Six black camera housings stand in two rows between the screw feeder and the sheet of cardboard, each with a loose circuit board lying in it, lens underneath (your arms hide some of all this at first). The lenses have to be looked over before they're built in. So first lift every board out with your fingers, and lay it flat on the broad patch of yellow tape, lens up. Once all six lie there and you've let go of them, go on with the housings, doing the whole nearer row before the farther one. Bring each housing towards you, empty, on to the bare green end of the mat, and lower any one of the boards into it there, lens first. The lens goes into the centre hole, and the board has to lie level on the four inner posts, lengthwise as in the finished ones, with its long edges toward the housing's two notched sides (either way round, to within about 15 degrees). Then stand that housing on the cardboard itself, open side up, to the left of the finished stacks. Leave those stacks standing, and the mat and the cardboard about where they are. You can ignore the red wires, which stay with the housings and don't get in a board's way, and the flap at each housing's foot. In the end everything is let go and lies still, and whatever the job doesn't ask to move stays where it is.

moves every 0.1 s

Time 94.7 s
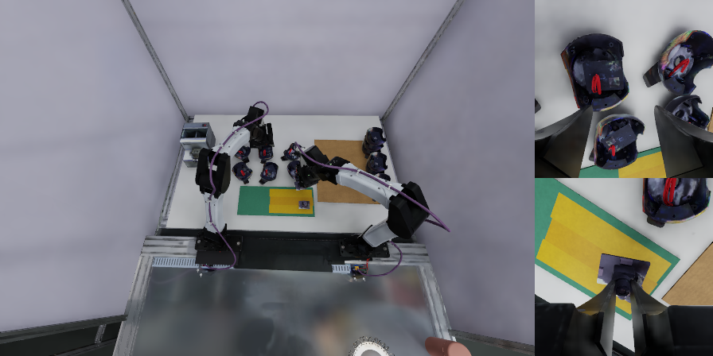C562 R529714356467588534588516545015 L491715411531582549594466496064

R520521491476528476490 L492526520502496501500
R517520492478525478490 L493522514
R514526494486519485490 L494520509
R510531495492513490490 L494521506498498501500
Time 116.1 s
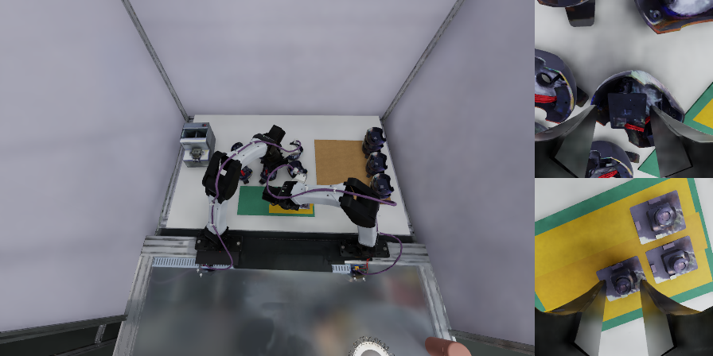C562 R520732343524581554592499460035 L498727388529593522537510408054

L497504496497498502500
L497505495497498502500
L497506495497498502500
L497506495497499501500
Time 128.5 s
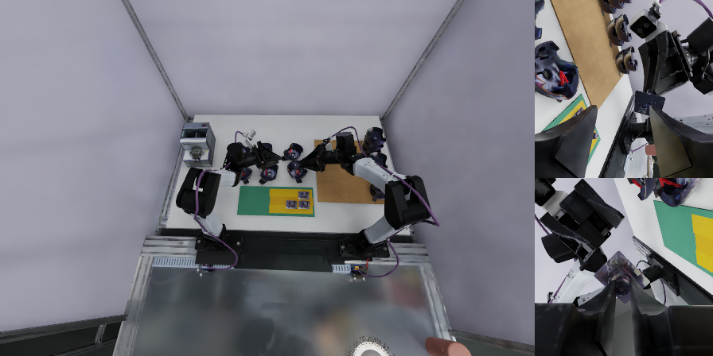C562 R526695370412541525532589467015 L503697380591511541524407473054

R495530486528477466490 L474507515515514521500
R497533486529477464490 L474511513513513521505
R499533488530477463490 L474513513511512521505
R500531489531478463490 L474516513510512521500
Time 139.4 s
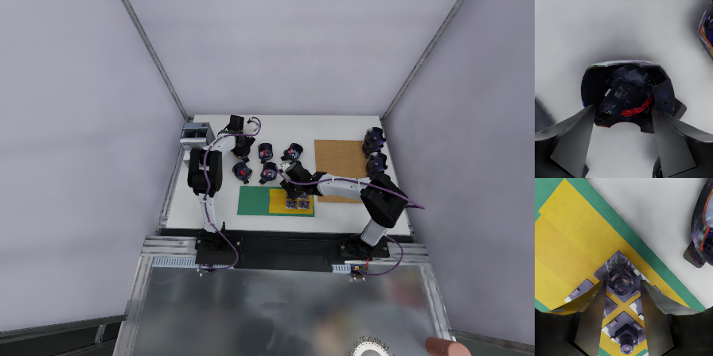C562 R519733355463585537572501570036 L457727416508582557583527451058

L490480509522450502495
L489483505522450502500
L489486503521451503500
L489487502520452503500
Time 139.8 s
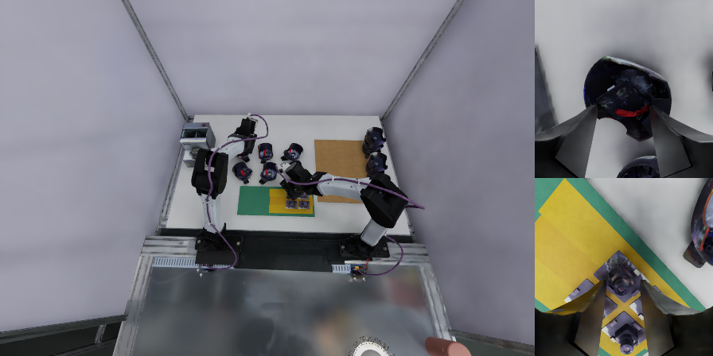C562 R519733355463585537572501570036 L458725416481573566594534490053

L490491503518458503500
L490493504515464503500
L490491504513471502500
L490492502510477502500
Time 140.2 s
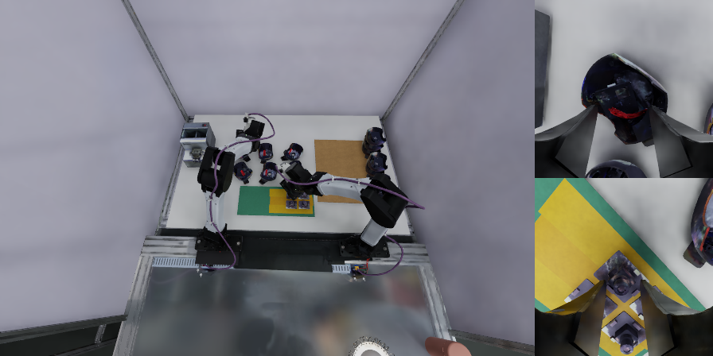C562 R519733355463585537572501570036 L458726417462566565592534520053

L491492501508483503500
L493492502506487503500
L494492502505490504500
L494492502504492504500
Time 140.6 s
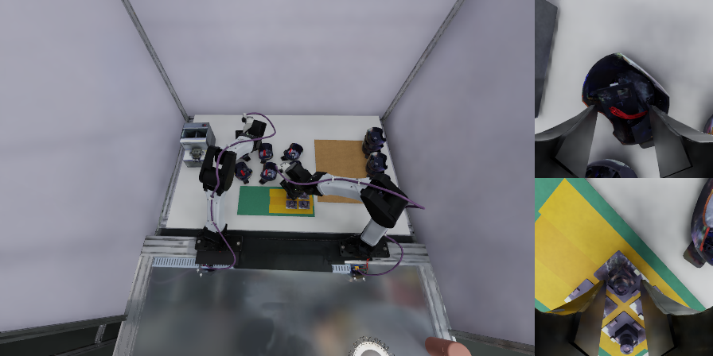C562 R519733355463585537572501570036 L458726417457564563590532528053

L494492501504494504500
L494492501504495504500
L494492501504495504500
L495493502503496504500
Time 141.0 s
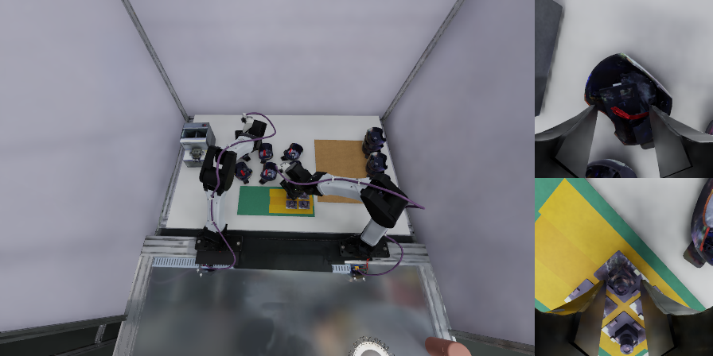C562 R519733355463585537572501570036 L457725417454563563589533531053

L496494502503497503500
L498495502502498502500
L499496502
L500497502
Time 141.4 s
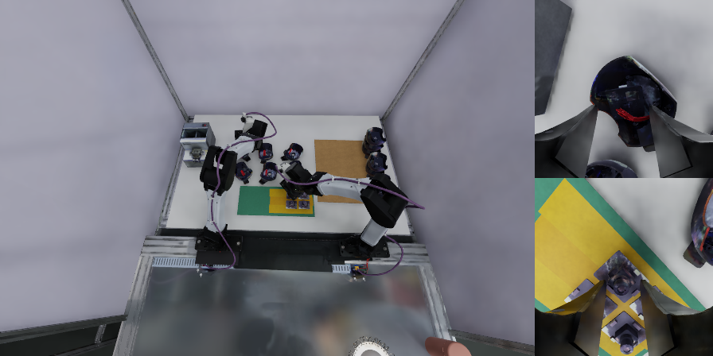C562 R519733355463585537572501570036 L456724417451560563587535534053

L501498501
hold
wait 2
L499503500499497499500
L497506499498494498500
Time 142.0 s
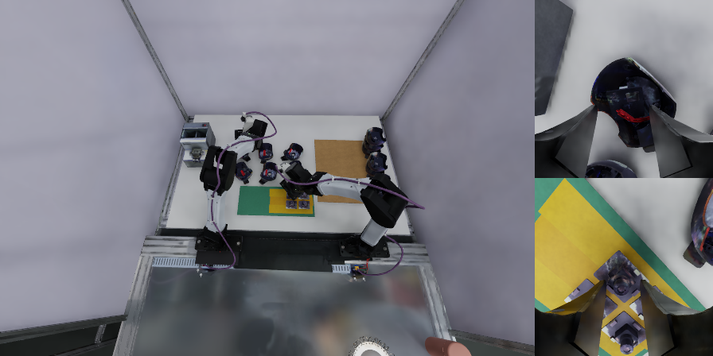C562 R519733355463585537572501570036 L456724418451560563587535535053

L496509501498491497500
L494512501497489497500
L492512500497489497500
L492510499498490497500
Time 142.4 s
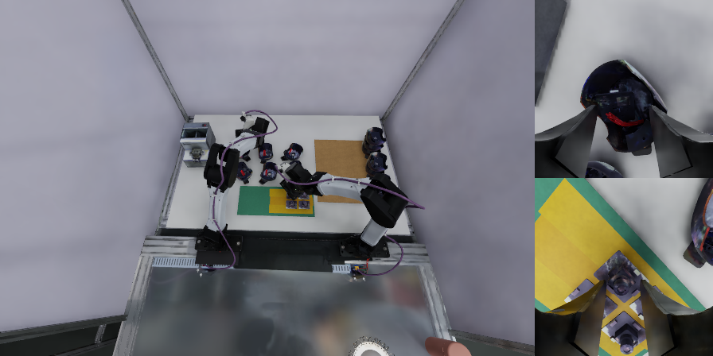C562 R519733355463585537572501570036 L458726419449563558586532541053

L491507498498492498500
L490504499499494499500
L490502500499495500500
L490502499499496500500
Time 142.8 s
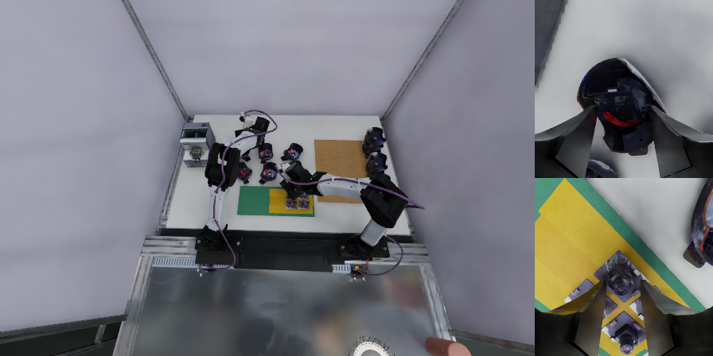C562 R519733355463585537572501570036 L458727419448564556584530544053

L491502499499497501500
L491502499
L491502499
L492502499
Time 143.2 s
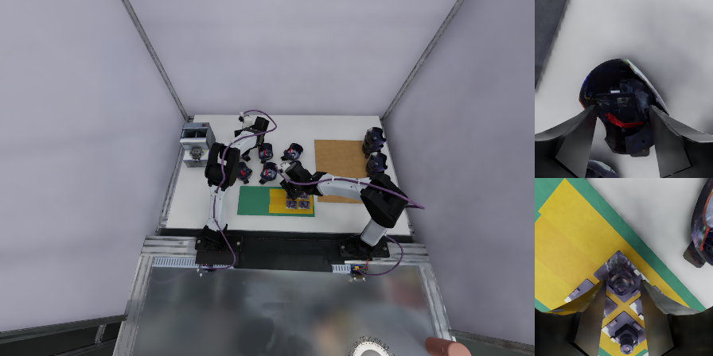C562 R519733355463585537572501570036 L456727419447564555584531545053

L492504501
L493506503499498501500
L495507504
L497506504
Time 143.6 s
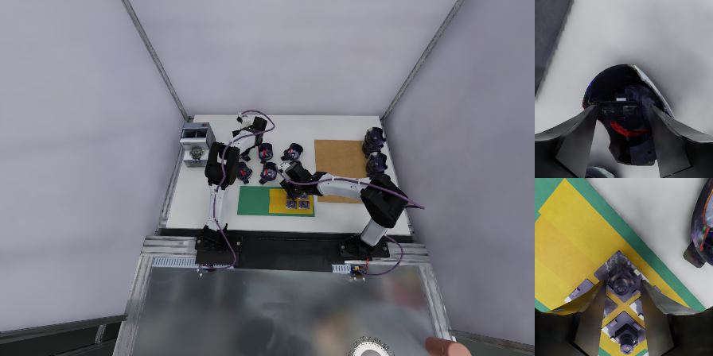C562 R519733355463585537572501570036 L454729420445564553582532547053

L499503502
L500499502
L501499502
L501499502
L501499502
L501499502
L501499502
L501499502
L501499502
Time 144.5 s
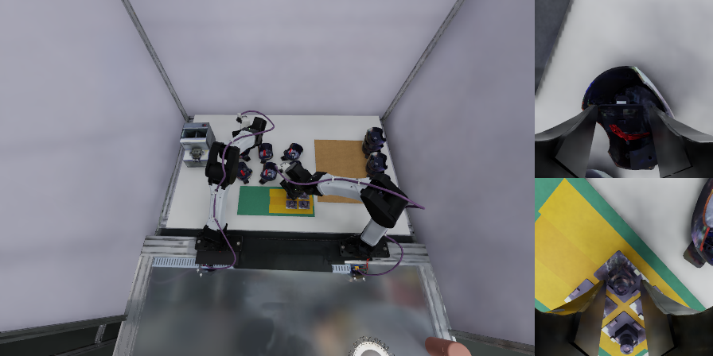C562 R519733355463585537572501570036 L453730420444564553582532547053

L501499501
hold
hold
hold
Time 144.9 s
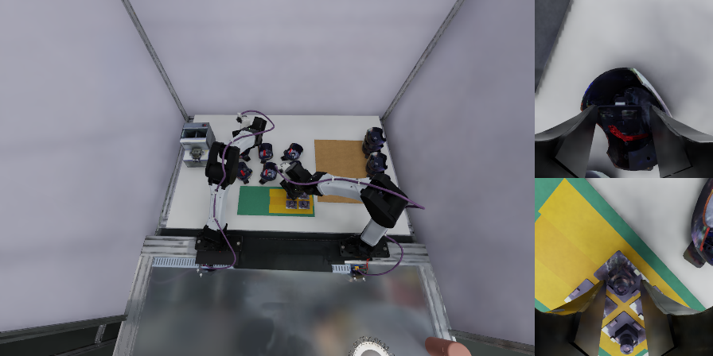C562 R519733355463585537572501570036 L454730420445564553582532547053

hold
R500491500501500502500 L500500499499500500475
R501482499503500504500 L501500499499500500475
R501468498504500506500 L500500499499500500482
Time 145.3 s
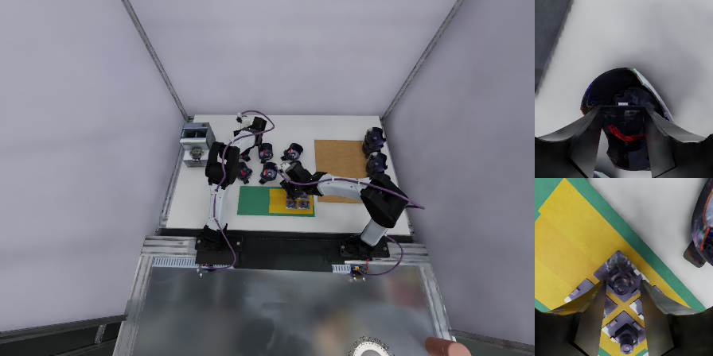C562 R519733354463585537572501570036 L454730420445564553582532547040

R501454497505500508500 L500500499499500500489
R498441500502501513500 L500498499500500500489
R497438502498502516500 L500496499500500499489
R498444508491506525500 L500495499
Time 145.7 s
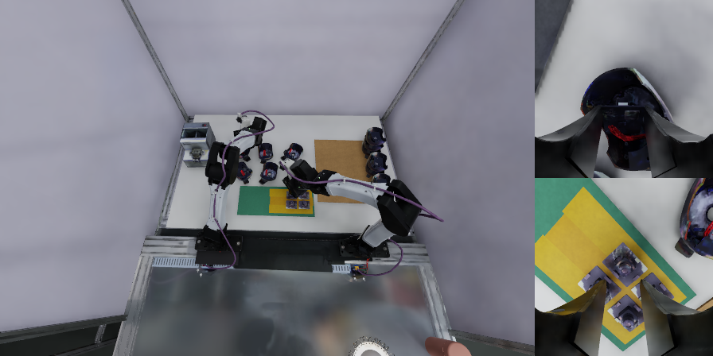C562 R519721354456581538571506570036 L454730420445564553582532547040

R499449515486509533500 L500494499
R502454517482512538506 L500494499
R501455516481511541506 L500494499
R498456514481510543507 L500494500
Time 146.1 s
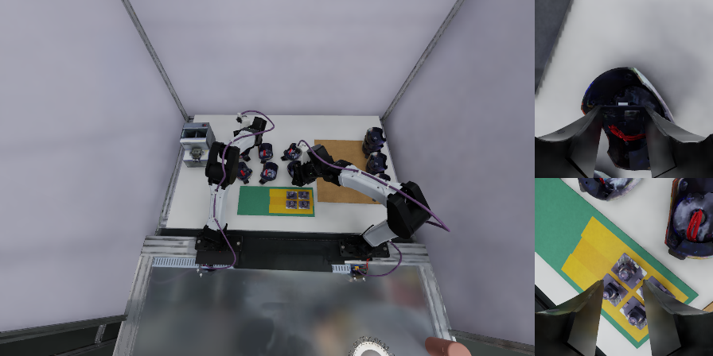C562 R523713361439572534575538554041 L453730420444564553582532547040

R498457512481509544500 L501494500
R498455513482509544505 L501494500
R498451514483509545500 L501494501
R499449515484509545505 L501486501503500498490
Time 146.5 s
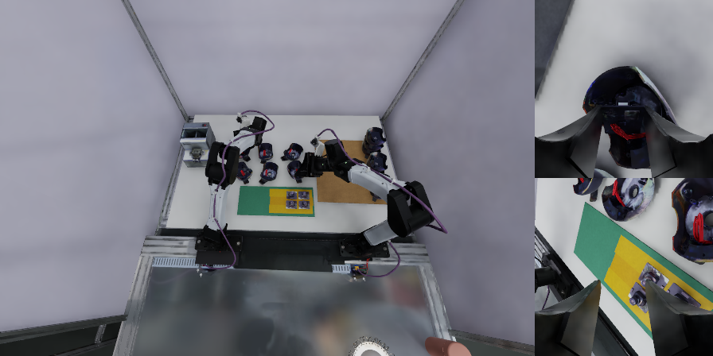C562 R526707366422553532562572531047 L453729420444564552582533547040

R501449515485509544500 L501477501506500498490
R503452515486509542505 L501465501509500496490
R504455515486508540500 L502454501511500495490
R505460514487507536500 L505450500512502493490
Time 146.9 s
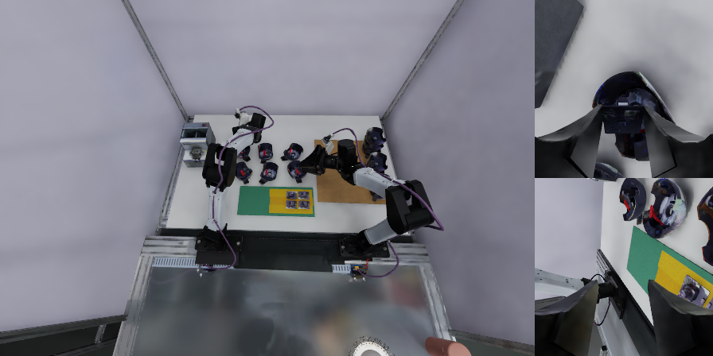C562 R528699371412530538535593509052 L454720421446562557583527549040

R506463513487507533500 L508454498512504492490
R505467510490505528500 L521467489511514487490
R505469508492504524500 L534478482510522483490
R505474506495503519500 L548484473509532479490
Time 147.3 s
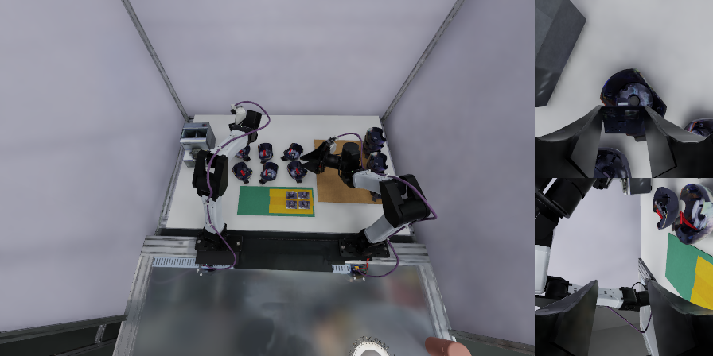C562 R529694374410514542512599493052 L456709416458561567589513544040

R505479504497502515500 L560481473511538476490
R505483502499501510500 L569479472513542474490
R504487502500500507500 L572478470514544473490
R504490501501500505500 L572478470514544473490
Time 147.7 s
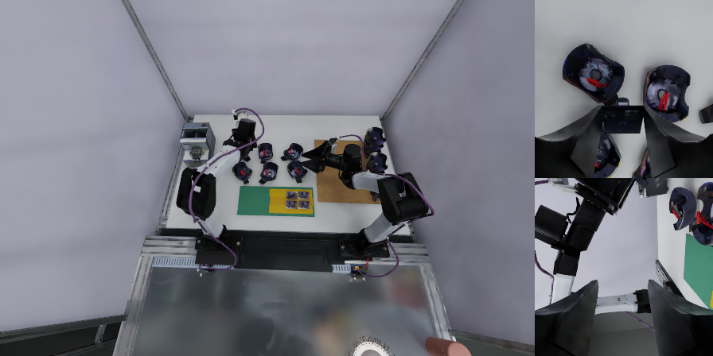C562 R529692375410508544503599488052 L469703406497559580598488513040

R504492500501500503500 L572478468514544473490
R504494500 L572476466515545473490
R504495500 L572475463516545473490
R503495500 L571472460516546473490
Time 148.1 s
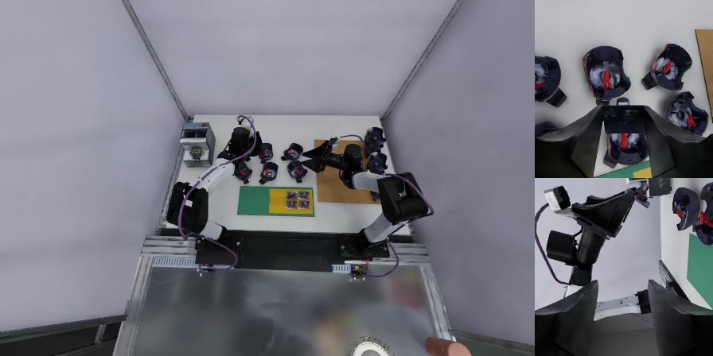C562 R530691376411507544502599488052 L484698397538547580591465477040

R502495499 L570469458517546472490
R500497499 L569467456518546472490
R500498499 L567466453518546471490
L563468451516545472490
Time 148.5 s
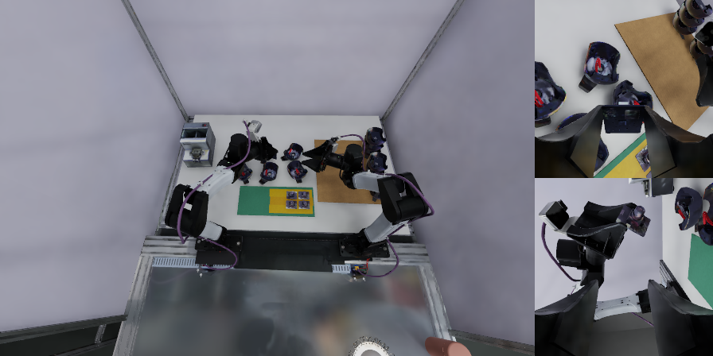C562 R530690376410506544501599489052 L500691388573523564566451443040

L560472451515543473490
L550483456511537478490
L541491459508532482490
L529494466506524487490
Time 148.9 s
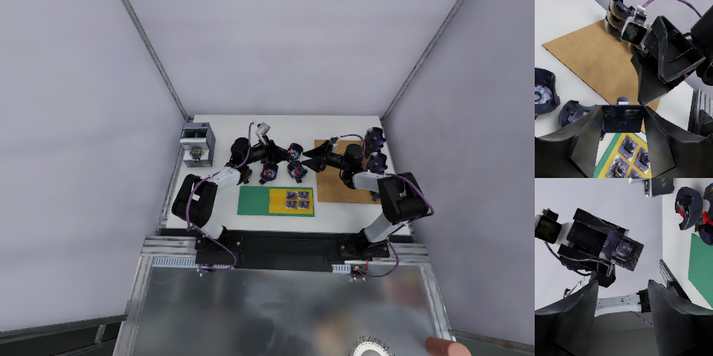C562 R530690376410506544501599489052 L514686380592502540535447422040

L520496472505519490490
L514501477503514494490
L510505481501511496490
L508509484499508498490
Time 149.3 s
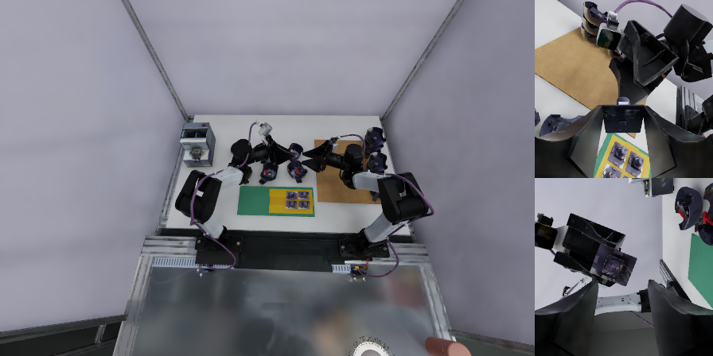C562 R530690376410506544501599489052 L517683377595494532524449418040

L507510486499507499490
L506511488499506499490
L505512488499505500490
L505513489498505500490
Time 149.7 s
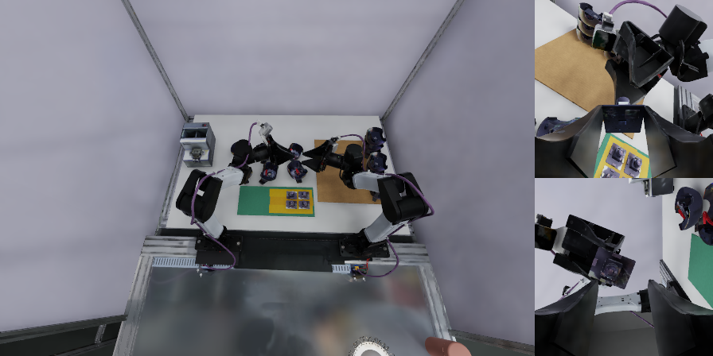C562 R530690376410506544501599489052 L518683376595493529522449417040

L504512489498504501490
L502509493499503500490
L501504496
hold
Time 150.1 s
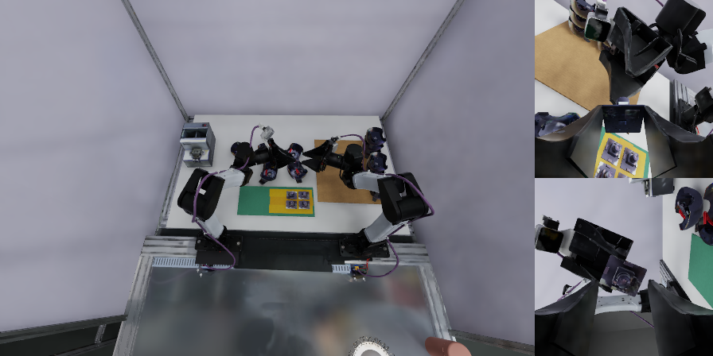C562 R530690376410506544501599489052 L519686374596493526519448417040

hold
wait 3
R494502498500498500500
R488502495500496500500
R483502494500495500500
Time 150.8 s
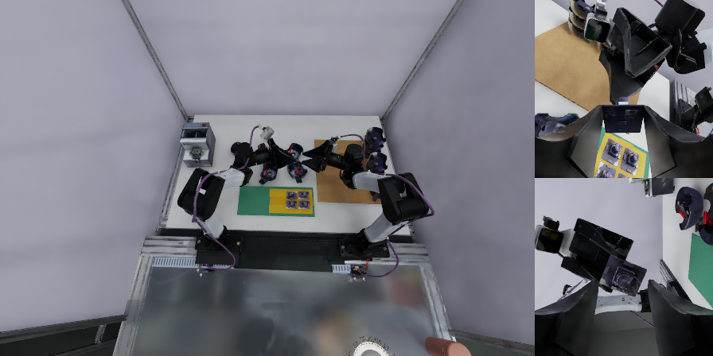C562 R530690375410506543501599489052 L519685374596493526519448417040

R480502494500494500500
R480502495500494500500
R484501499500496500500
R489501502
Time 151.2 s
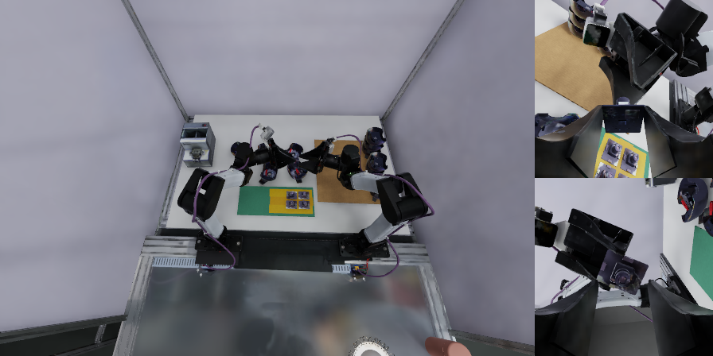C562 R527690373408506540501599489052 L519685374596493526519448417040

R491501504
R491501504
R491501504
R491501504
R493501504
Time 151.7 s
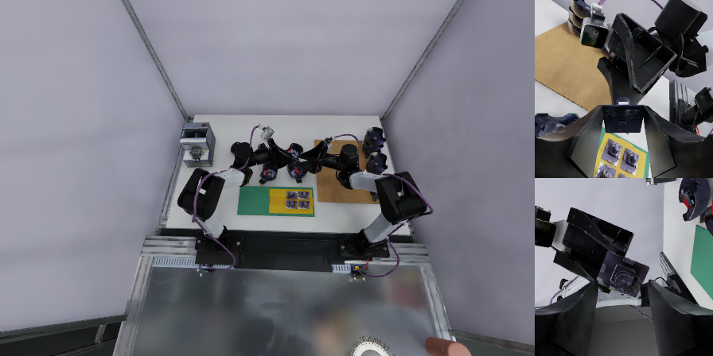C562 R525690373408506538502599489052 L519685374596493526519448417040

R496502503
R499501502
hold
hold
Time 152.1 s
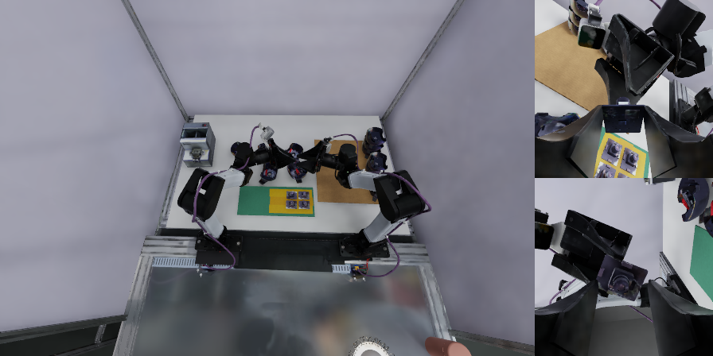C562 R524691373408506538502599489052 L519686374596493526519448417040

hold
R500499500501500501460
R500499500501500501460
R500499500501500501464
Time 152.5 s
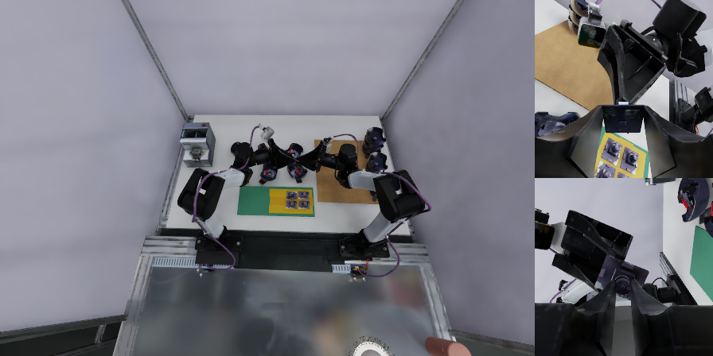C562 R524691374408506538502599489015 L519686374596494526519448417040

R500499500501500500491
R500499500501500500492
R500499500501500500492
R500499500501500500492
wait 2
L500498500500500500515
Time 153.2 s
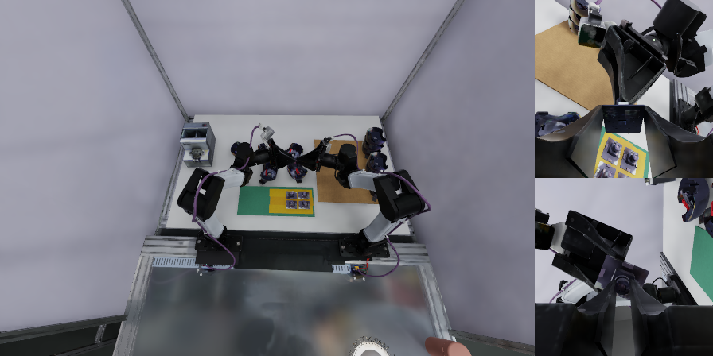C562 R524691374408506538502599489015 L519686374596494526519448417040

L500498501500500500515
L500499500500500500513
L500499501
hold
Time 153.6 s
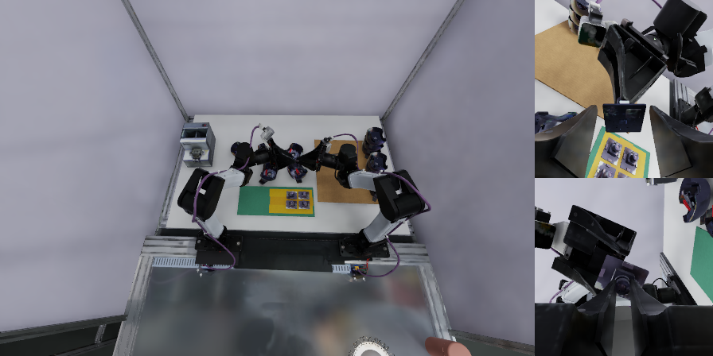C562 R524690374408505538501599490015 L519686374596494526519448417054

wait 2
R506504500499499498490 L491500499499500501500
R511507501498499496490 L482502496
R508513498499499490490 L472507498496497506500
R503518496500499484490 L465512500494494511500
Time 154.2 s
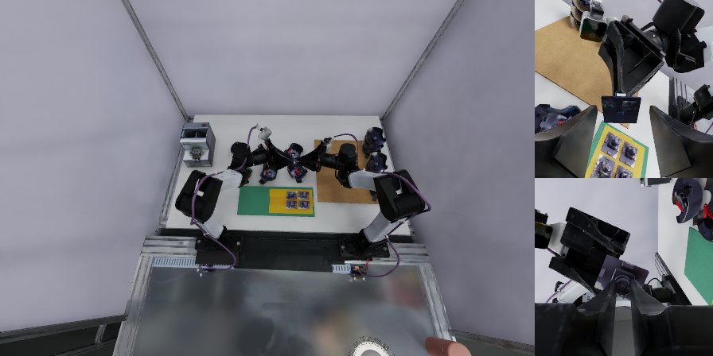C562 R525693374408510538506599490015 L514686373596496528521446419054

R497519491503498477490 L464515504493491516500
R494518488507497473490 L466521505493490519500
R490520485509496467490 L467528507491489522500
R489526482510496463490 L466530511491487524500
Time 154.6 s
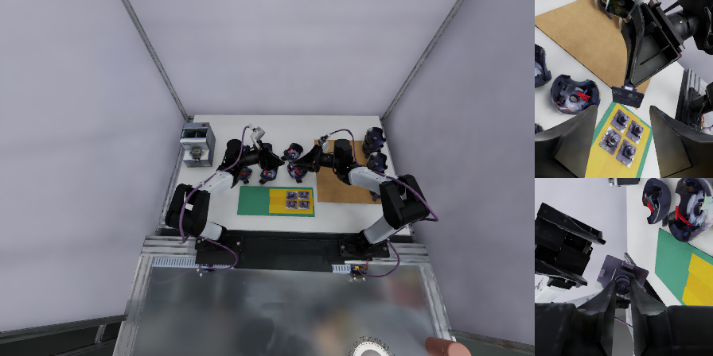C562 R521696372411527537529596499015 L505689373593513536536445425054

R490533482510496458490 L461528516491485527500
R493537481511497455490 L457525517492483529500
R495536481512497453490 L449526518492481533505
R497534482513497452490 L443529517491480536505
